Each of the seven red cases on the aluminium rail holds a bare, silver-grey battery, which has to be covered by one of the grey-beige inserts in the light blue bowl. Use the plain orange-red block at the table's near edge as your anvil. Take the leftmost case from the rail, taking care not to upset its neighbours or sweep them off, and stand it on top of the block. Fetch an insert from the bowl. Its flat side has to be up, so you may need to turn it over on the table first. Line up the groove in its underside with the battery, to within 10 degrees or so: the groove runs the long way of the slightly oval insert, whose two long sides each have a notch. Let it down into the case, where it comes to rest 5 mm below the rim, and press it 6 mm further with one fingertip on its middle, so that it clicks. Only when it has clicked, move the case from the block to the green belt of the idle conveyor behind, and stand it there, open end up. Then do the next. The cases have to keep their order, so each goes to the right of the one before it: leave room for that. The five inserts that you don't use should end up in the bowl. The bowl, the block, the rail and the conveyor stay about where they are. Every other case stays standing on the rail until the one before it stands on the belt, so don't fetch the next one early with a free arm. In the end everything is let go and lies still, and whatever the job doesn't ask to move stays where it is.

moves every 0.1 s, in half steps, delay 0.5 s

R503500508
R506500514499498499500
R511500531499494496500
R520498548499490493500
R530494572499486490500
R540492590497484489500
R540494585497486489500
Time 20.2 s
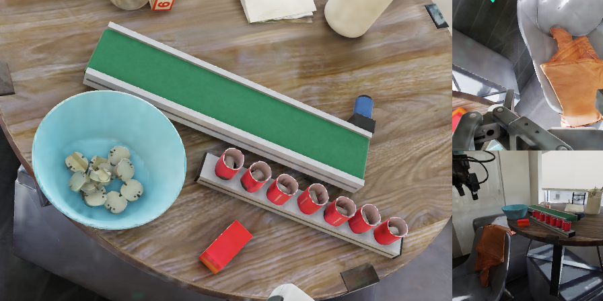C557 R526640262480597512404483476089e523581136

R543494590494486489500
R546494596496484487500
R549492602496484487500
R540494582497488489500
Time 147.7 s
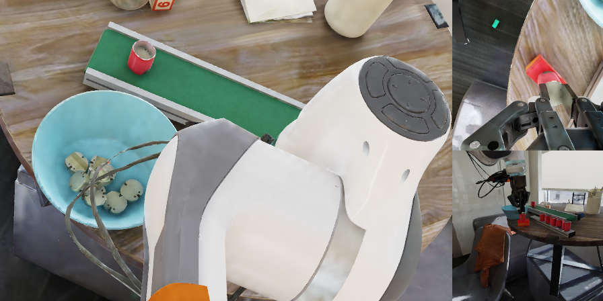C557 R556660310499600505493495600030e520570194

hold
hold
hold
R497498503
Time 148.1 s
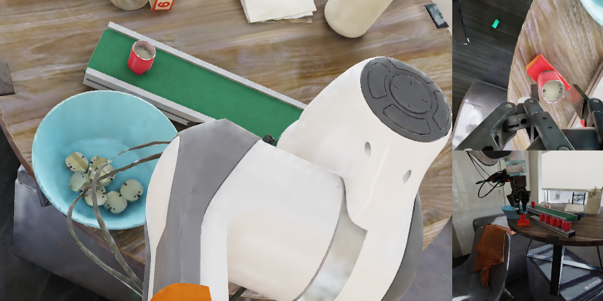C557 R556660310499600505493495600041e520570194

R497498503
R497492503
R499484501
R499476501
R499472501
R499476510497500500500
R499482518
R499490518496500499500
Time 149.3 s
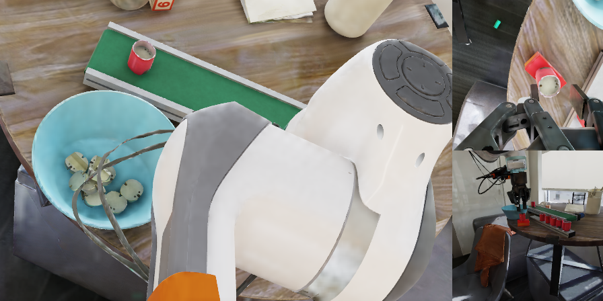C557 R556656311499600504494496600041e520571195

R502504518497500500500
R501506516
R501506513
R503506508
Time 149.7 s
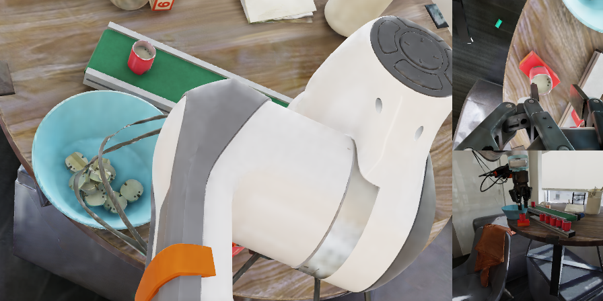C557 R556656314500600502493498600041e519571199

R503502503
hold
hold
hold
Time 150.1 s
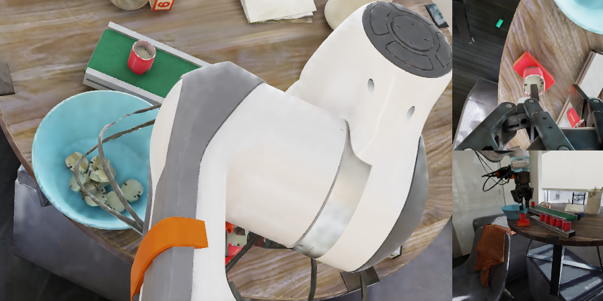C557 R556656316500600501494499600041e519572202

hold
hold
hold
hold
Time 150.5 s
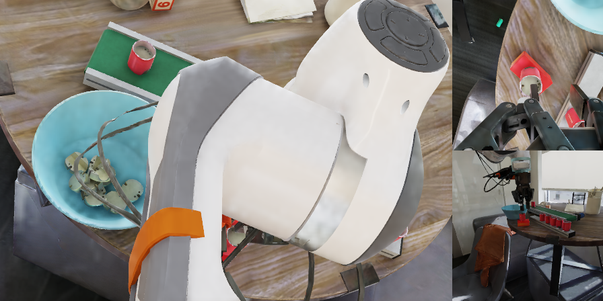C557 R556657317500600501494500600041e518572203

hold
hold
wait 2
R499506501
R499512501
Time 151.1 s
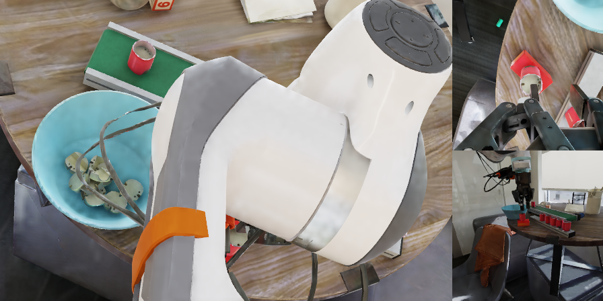C557 R557657316500600501494499600041e518572203

R499518501
R499524501
R499522501
R499518501
R499512501
R499510501
R500508503
R501506501
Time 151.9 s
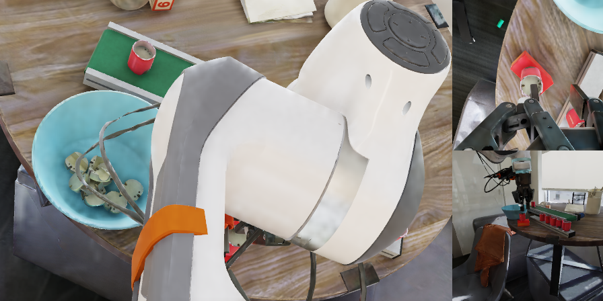C557 R557658316500600500494500600041e518573203

hold
hold
R499496499
R497496497
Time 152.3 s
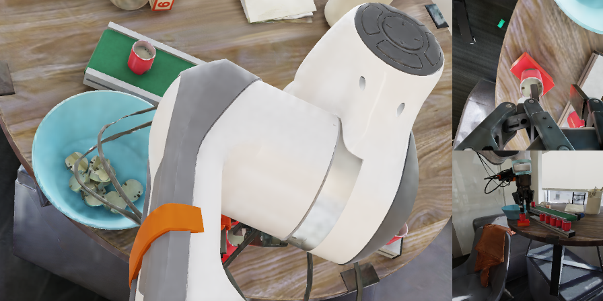C557 R557660317500600500493500600041e518573204

R497496497
R497496497
R500498497
R500498497
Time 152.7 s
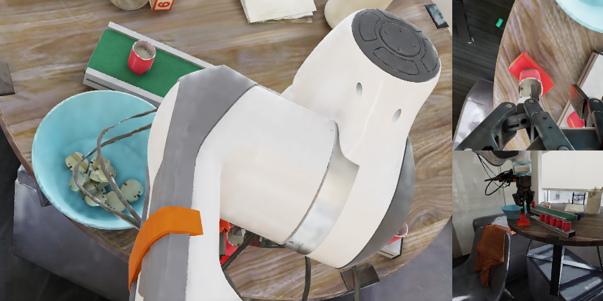C557 R557660317500600500494500600041e518573204

hold
R499506499
R499512499
R500512500
R501512501
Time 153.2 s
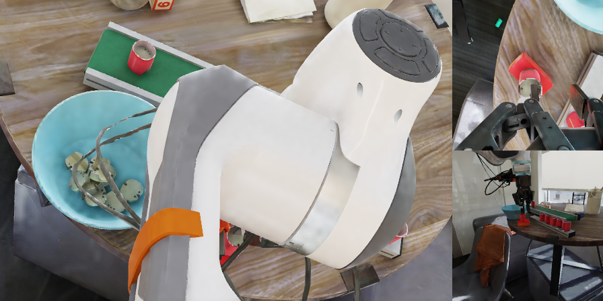C557 R557660317500600501493499600041e518573203

R500512503
R500514503
R501514504
R501514504
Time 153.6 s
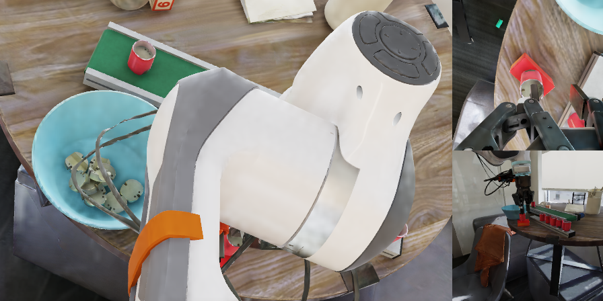C557 R556661316500600500493500600041e518572203

R501516504
R501514504
R501512504
R501510504
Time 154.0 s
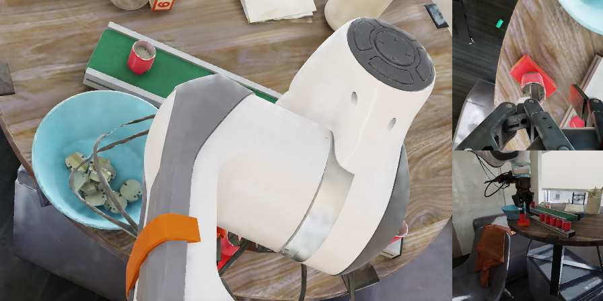C557 R556662316500600501493499600041e518572203

R501506504
R501506504
R501506504
R501506504
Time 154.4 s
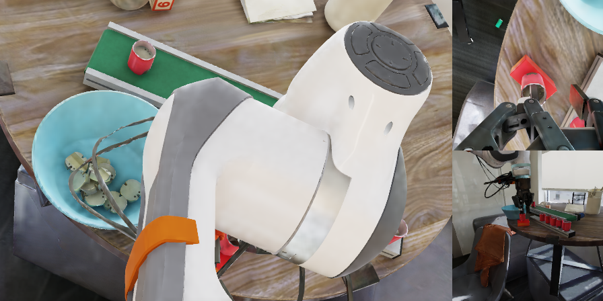C557 R556663316500600501493499600041e518572203

R501506504
R501506504
R501506504
R501500504
R501494504
R501482504
R501470504
R503460503
R501452501
R500456494496500493513
R499462487496500487513
R500470477497500477510
R500474466497502469500
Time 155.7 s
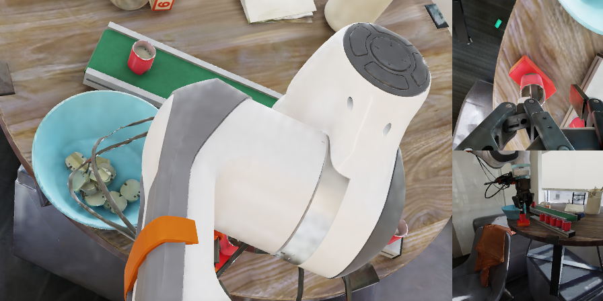C557 R556662317500600502493498600041e518572203

R497478460500502466500
R494484458503502466500
R496488459504504470500
R498490462504504476500
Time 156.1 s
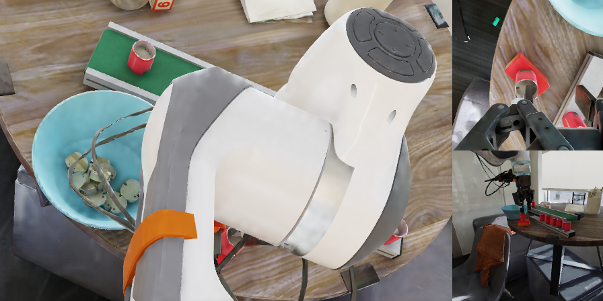C557 R556660318503600502492499600055e518572202

R503496469506504483500
R506502475504502487500
R508506480503502492500
R510504484504502493500
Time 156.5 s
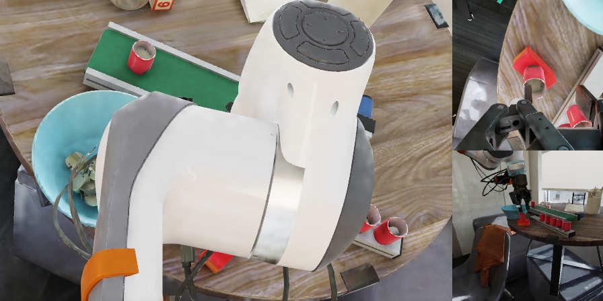C557 R556659315518598500492501600054e518571199

R510500487504502493500
R514500489504504493500
R515500487503504494500
R517498489501504493500
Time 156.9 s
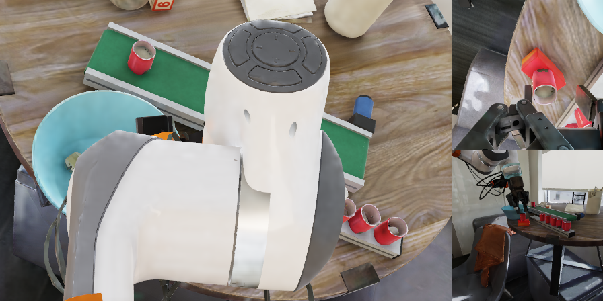C557 R556662312523597501492501600054e518571196

R517498491501504493500
R516494493501502493500
R514490494503502492500
R516488496503502492500
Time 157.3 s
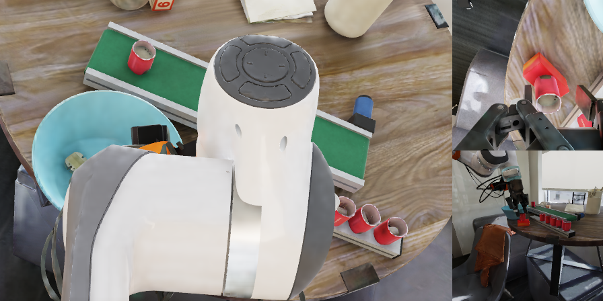C557 R555665312523597501492501600054e518571196

R514488494503504492500
R514486494501504493500
R514486494501504493500
R511488494503502494500
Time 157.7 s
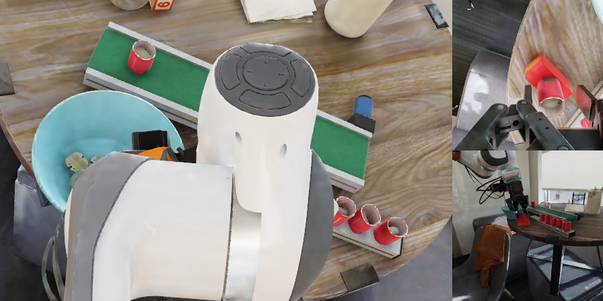C557 R556666311523597501492501600054e518571196

R506488494
R500490494
R496494496
R494498497
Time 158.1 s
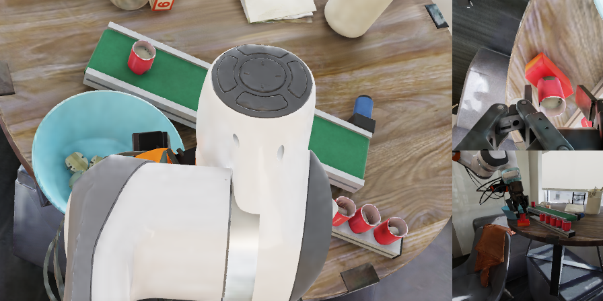C557 R557666311525597501492501600054e518571196

R496502499
R499504499
hold
hold
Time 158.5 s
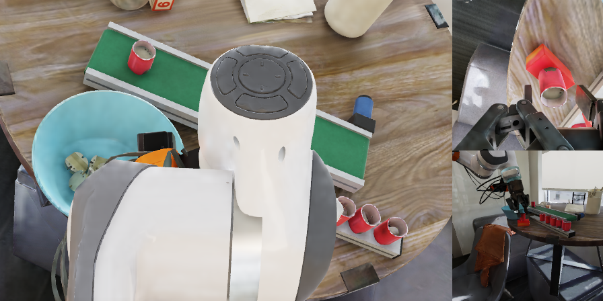C557 R558664311526596502493500600054e518570195

hold
hold
hold
R500500503500500500460
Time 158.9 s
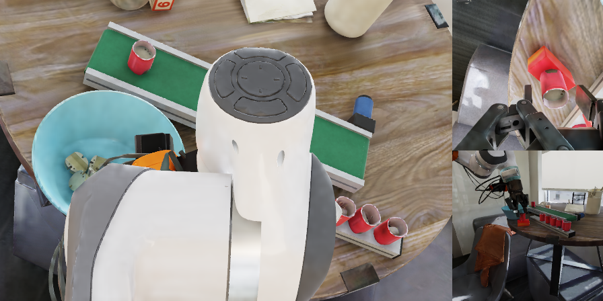C557 R557664310526597502493500600054e518570194

R500500503500500500460
R500500500500500500460
R500500500500500500460
R500500500499500501469
R500500500499500501473
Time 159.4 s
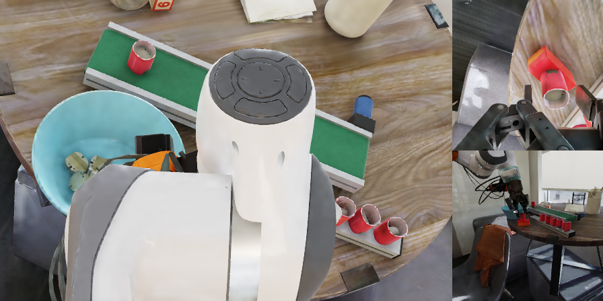C557 R558664310526597502493500600051e518570194

R500500500499500501473
R500500500499500501473
hold
hold
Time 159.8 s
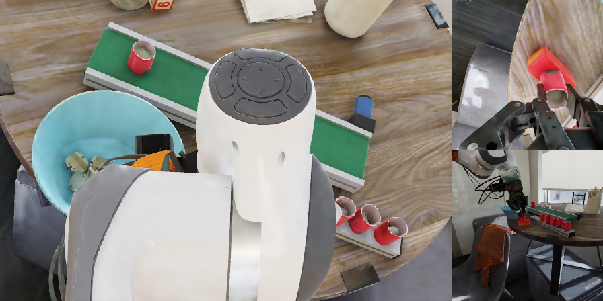C557 R558664311526596502493500600027e519570194

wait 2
R499492501
R499484501
R497470506
R494460509
R485452530499494501490
R473450550499488501490
R465456572499484501490
R462466586496484501490
R462478592496484501490
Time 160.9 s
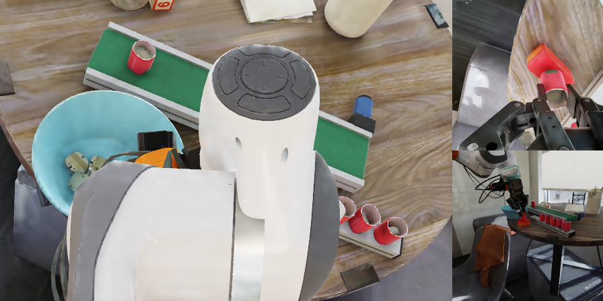C557 R558662311527596502493499600027e518570195

R464486599494486500490
R464490602494486500490
R464492605494486500490
R475494579496490499490
